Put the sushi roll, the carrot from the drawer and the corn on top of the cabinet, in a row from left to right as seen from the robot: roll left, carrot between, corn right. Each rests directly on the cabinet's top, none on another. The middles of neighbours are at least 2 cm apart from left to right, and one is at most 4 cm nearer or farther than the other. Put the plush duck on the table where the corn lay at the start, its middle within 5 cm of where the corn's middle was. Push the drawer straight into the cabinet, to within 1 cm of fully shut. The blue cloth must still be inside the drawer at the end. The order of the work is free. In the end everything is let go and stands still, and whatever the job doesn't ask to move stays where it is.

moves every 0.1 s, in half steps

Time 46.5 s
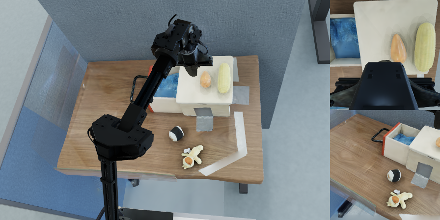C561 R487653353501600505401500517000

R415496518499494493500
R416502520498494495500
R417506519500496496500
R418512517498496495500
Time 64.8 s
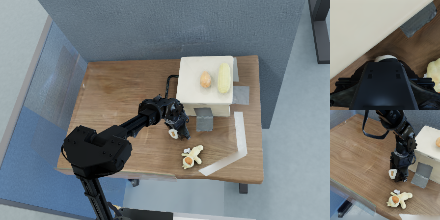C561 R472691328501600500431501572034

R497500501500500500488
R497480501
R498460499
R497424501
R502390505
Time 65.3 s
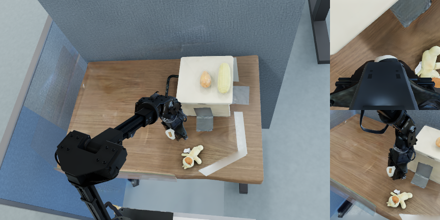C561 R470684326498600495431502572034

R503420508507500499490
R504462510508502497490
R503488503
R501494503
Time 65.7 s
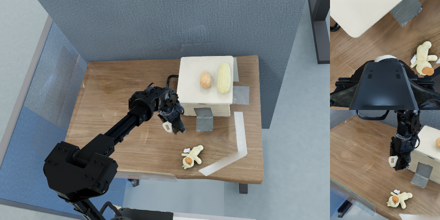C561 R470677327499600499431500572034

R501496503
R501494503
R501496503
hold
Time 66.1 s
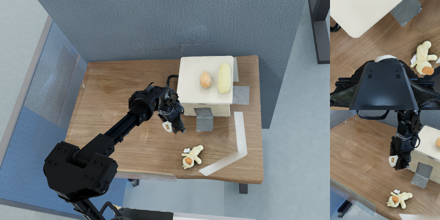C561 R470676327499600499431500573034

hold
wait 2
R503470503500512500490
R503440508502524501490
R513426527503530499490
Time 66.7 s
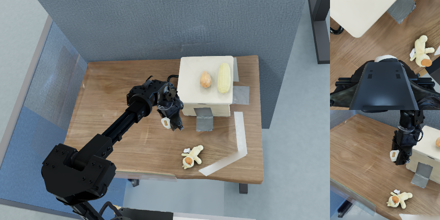C561 R471670328498600497440501580034

R520422540503534499490
R526442553503534499490
R530464559503532499490
R523488544500522500490
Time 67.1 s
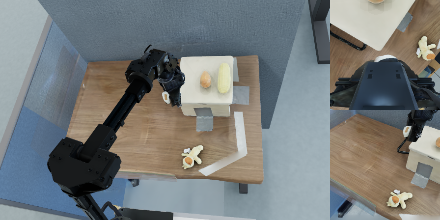C561 R475657339500600501459499591034

R526502547499522502490
R530506555497528501490
R527510550497524501490
R521528539497520503490
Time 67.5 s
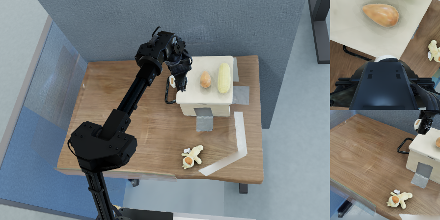C561 R480656348500600501475499597034

R520534532497518501490
R517532526499516502490
R513528520499514504490
R510524517499512502490
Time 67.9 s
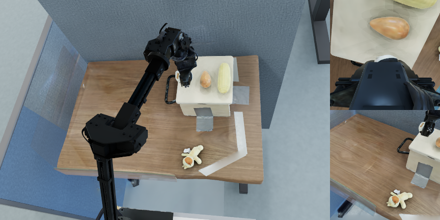C561 R482661354500600500485500599033

R509518510497508501490
R505516504
R504516501
R504518501
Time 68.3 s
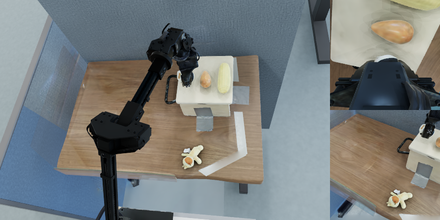C561 R483663355500600499487501599033

R502520501
R502522501
R503516499
R501510498499502502519
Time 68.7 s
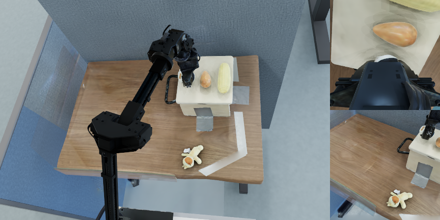C561 R483664355500600500487500599036

R501508498499502502519
R503506499502500501513
R503508499
R501506498
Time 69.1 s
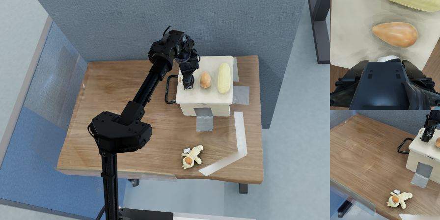C561 R483665355500600500487500599051

hold
hold
hold
hold
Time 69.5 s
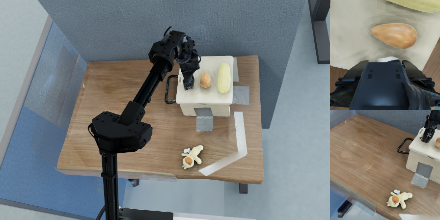C561 R484665355500600500488500599051

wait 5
R500500500500502500505
R500500500500500500505
hold
hold
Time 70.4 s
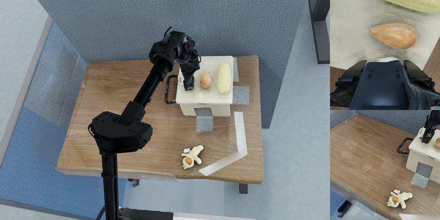C561 R484665355500600500488500599055

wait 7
R500478500
R500458500
R500444500
R503436503
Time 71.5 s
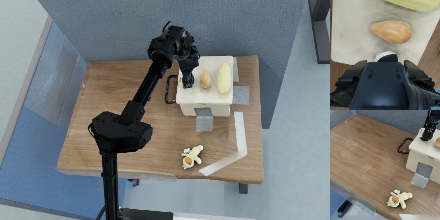C561 R483660355499600498488502599055

R501442481501488498491
R502458458500478500491
R503482439502472501494
R506504431503472499500
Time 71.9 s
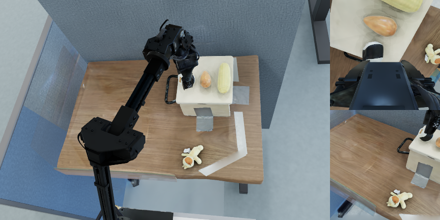C561 R483655347499600498471501596047

R504506446501482498500
R505510450503482499500
R503522443503474499500
R502518451500482500500
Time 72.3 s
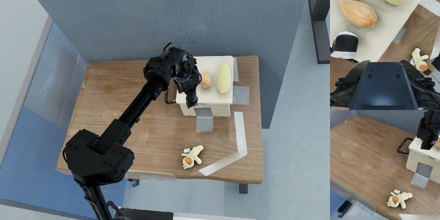C561 R484660337499600499456501590047

R504518452500482500500
R504528448503472499500
R501524455500482500500
R504526457500482500500
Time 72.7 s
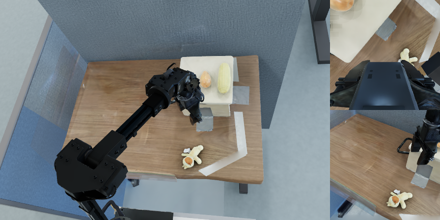C561 R484665328499600499443500582047

R504536452503472499500
R502530458500482500500
R503528460500484500500
R504532463500478500500
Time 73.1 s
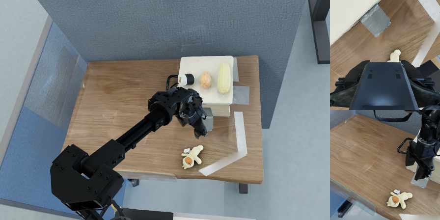C561 R484672320499600500430500571047

R500536461497480501500
R502518479500490500500
R501516486500494500500
R503520488503490499500
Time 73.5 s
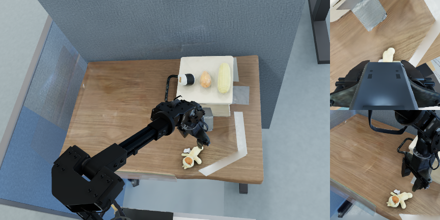C561 R485677316500600500424500565047

R501522487500490500500
R502520490497492501500
R501516492499494502500
R500516494500494500500
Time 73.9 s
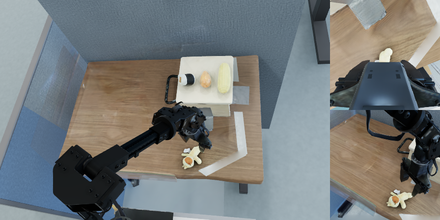C561 R485680315501600501420500560047

R499516491
R499516491497494501500
R499514493499494502500
R501508496
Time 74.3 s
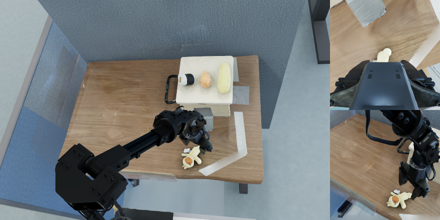C561 R485682313501600500418500558047

R501504498
hold
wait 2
R496516500
R494530504
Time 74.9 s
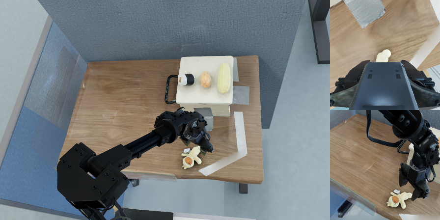C561 R485684313501600501418500558047

R491542501
R494544500
R494534498
R496524499
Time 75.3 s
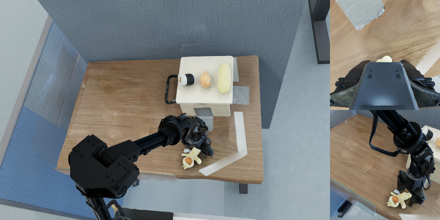C561 R485691313501600501419500558047

R496512500497498501460
R496504500498498499460
R497500501500498500474
R497500501500500500494
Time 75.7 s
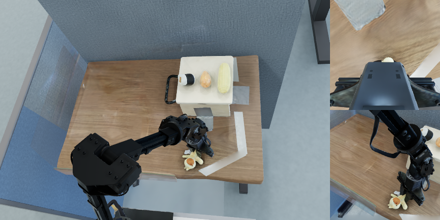C561 R485692313500600500419500558013

R497500501500500500494
R497500501500498500494
R497480501
R497460501
R499454502
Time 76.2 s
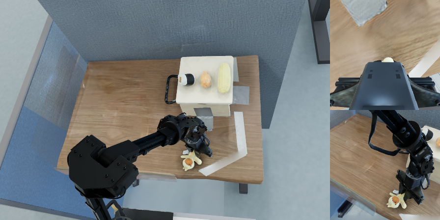C561 R484689312499600499418500558013

R502452505
R503470503
R503486503
R503492503
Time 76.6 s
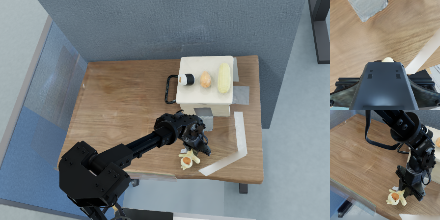C561 R483685312498600499418499558013

R503494503
R503494503
R503494503
R501496503
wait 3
R478498513
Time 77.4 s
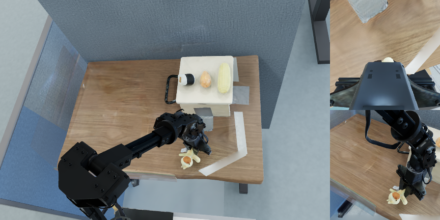C561 R483685313499600499419499559013

R452498528
R434498536
R426500539
R436502530500494500490
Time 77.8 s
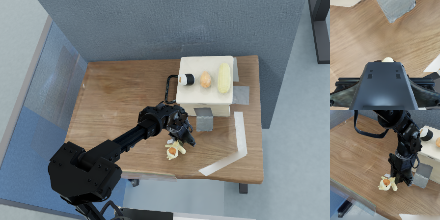C561 R473684320499600500420499560013

R436502530500492500490
R434502536
R437504533
R434506530498494499490
